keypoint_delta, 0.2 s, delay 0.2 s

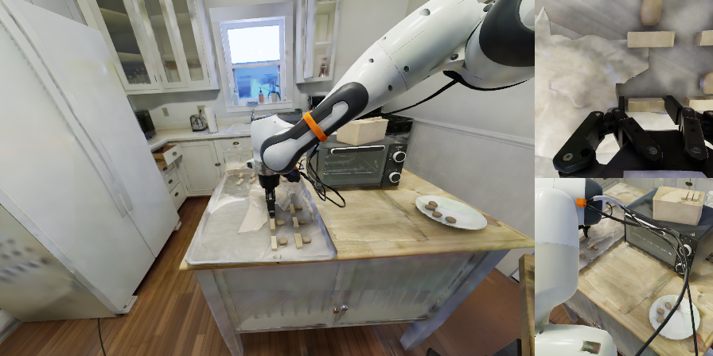R -10 412 516, 1 100 0, 2 0 -100, 59. Camera 428, -3 47 88, 100 7 0

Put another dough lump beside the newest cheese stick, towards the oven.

R507458498499500502499499493
